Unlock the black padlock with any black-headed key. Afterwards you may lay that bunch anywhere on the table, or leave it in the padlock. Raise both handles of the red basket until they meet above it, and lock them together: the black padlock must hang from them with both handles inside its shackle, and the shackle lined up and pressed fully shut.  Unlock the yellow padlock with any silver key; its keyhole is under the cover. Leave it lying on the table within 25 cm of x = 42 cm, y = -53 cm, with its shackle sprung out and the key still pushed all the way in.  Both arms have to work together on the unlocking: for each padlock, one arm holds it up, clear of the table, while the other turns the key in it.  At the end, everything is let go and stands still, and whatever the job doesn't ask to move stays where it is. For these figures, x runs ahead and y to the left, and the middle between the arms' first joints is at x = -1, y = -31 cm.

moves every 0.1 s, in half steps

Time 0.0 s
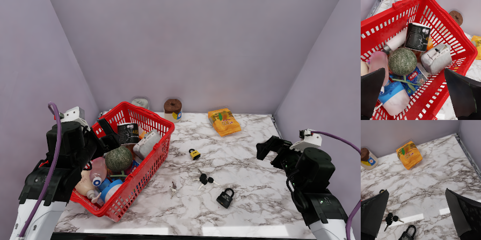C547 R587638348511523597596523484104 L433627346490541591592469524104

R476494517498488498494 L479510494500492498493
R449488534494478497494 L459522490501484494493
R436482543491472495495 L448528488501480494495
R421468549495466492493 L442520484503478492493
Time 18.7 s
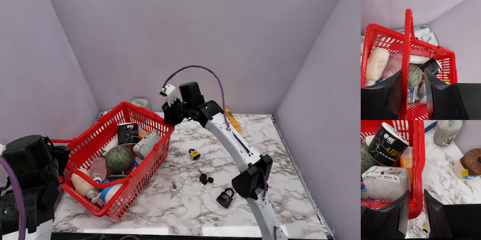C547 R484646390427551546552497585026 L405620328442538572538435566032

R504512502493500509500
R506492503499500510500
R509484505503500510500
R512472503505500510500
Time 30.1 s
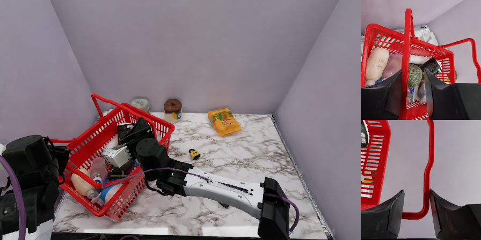C547 R465619356446504584492400499046 L405620328442538572538435566032

R566472457487500526500
R565464453476498539500 L507488513498500500500
R563466455471498543500 L517478526
R558480459465496544500 L522470540492500503500
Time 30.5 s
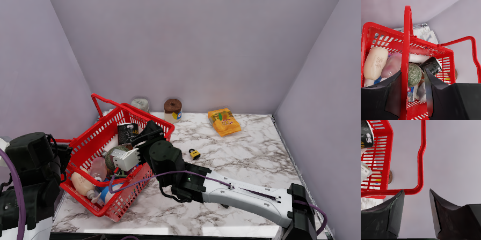C547 R474614349444505582506401510046 L407619331444540573540436566032

R552500462460494543500 L523462544492498503500
R538516476458494539500 L516464538490494505500
R525522487456492539500 L512468533489490505500
R514522502456492539500 L514476533487490506500
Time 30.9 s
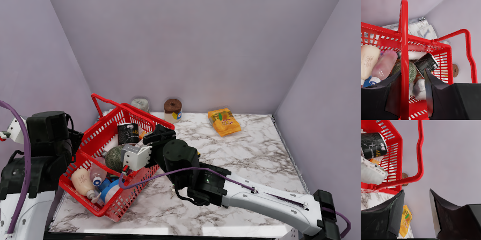C547 R479614343438510578524408531046 L413616341446545572543441569032

R511524511456492539500 L513474529489490505500
R514520521458494541500 L513478529489492505500
R517512522458496543500 L513482531489492507500
R514504519460494543494 L515486530489492507500
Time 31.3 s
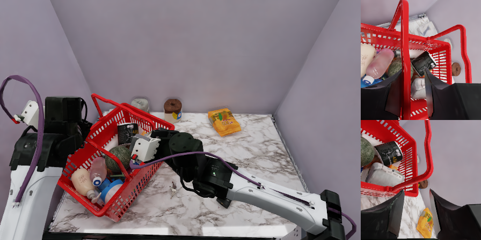C547 R480618345433516572536422551045 L417614348446549569544447572032

R512502515462494540494 L513490529489492507500
R509500513471496533495 L506490517491492507500
R507500513471496533500 L496490502495490507500
R508502515470494536500 L491488491499490506500
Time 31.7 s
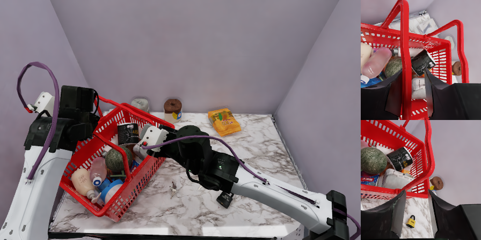C547 R481619346427517567545439565040 L420615353446551567545451575032

R512504517466494540500 L490488485500492504500
R514504521462494540500 L491486487500492504500
R510498519462492542495 L491486487500494504500
R506492517463492546495 L491486489500494504500
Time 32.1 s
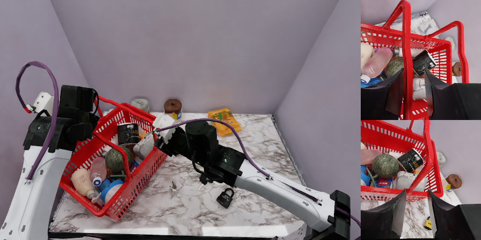C547 R483622348423519560551461577037 L419614352445551566544451575032

R506494515463492546495 L493490491500494504500
R506492515465492548500 L495496492
R504484516465492548500 L498500496
R504480518467492550500
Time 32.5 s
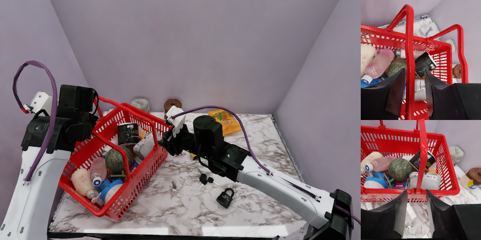C547 R484625349418518554552489584034 L419613351442550565543452576032

R504472516480494538500
R501472512493496529500
R499472510502500518500
R501474510507502513500
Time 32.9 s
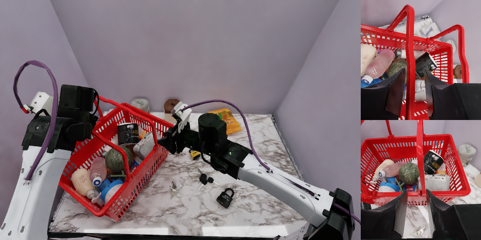C547 R484625349414515549550504586034 L418613351442550564543452576032

R504476514511504511500
R506478515511504509500
R506478515511504507500
R506478513511504505500
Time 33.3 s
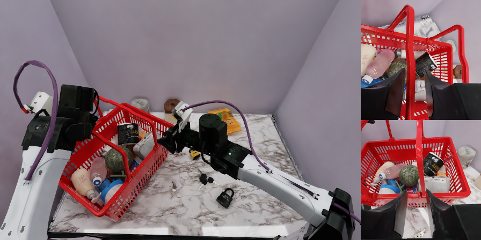C547 R484624350414512550551504586034 L418613351442550564543452576032

R505482511509504505500
R505490506506502501500
R504496504
R502502504
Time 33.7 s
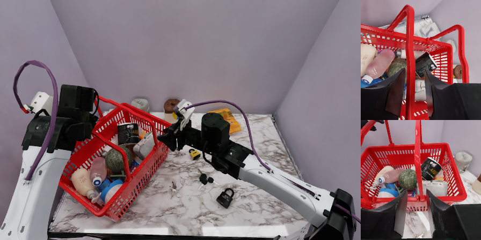C547 R484621350414508551551503586034 L418613351442550564543452576032

R500506502
R500508502
R500508502
R500506500
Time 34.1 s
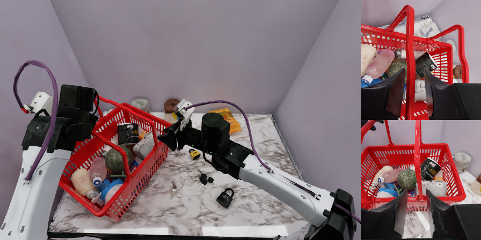C547 R484621350414508551551502586034 L418613351442550564543452576032

R500508500
R500506500
R500506500
R498506500
R498504500
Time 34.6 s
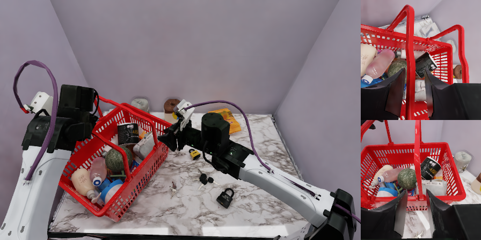C547 R484622350414509551551502586034 L418613351442550564543452576032

hold
hold
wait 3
R487500509500502502500
R476502517
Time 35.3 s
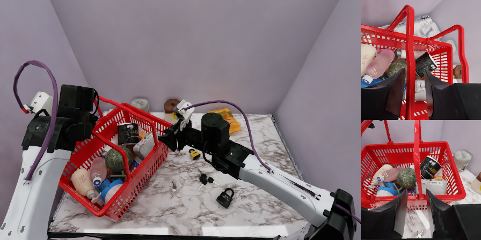C547 R484622351415509551552502586034 L418613351442550564543452576032

R465502526500504502500
R455502531
R449500532500502502493
R445496526502500502493
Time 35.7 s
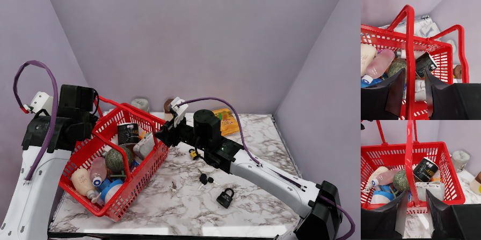C547 R479623356416510553554502584030 L418613351442550564543452576032

R449492510510498499492
R455496495515498494500
R464500480525498487494
R467498473530498483500
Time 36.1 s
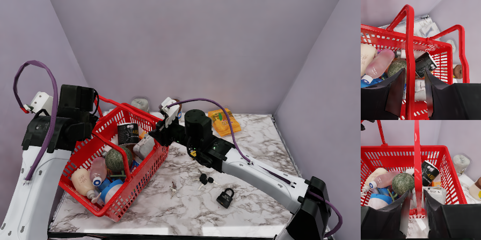C547 R474624356416510553553495585022 L419613351442550564543452576032

R469498473536500482500
R473500475538500480500
R480500482529500485500
R482504484529500487500
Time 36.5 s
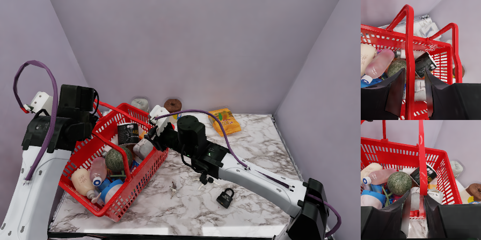C547 R471623352416510554551478583021 L419613351442550565543452576032

R486506485527500487500
R484510484525500487500
R486510483519498492500
R486510483517498492500
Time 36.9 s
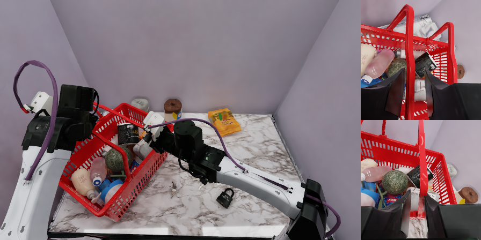C547 R469624350417509555549467580021 L419613351442550565543452576032

R488510483519500492500
R486510481521500492500
R485508477519498492500
R488504483513498494500
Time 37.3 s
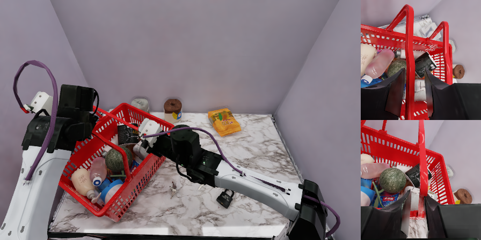C547 R468626348417510555547458578021 L419613351442550565543452576032

R493500491510498499500
R495498494506500501500
R495498494
R495502492
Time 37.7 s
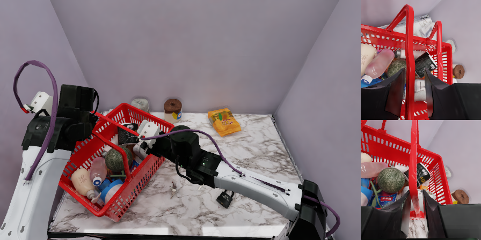C547 R468625348418509556547456576021 L419613351442550565543452576032

R495502492
R495502492
R495498492
R498496496
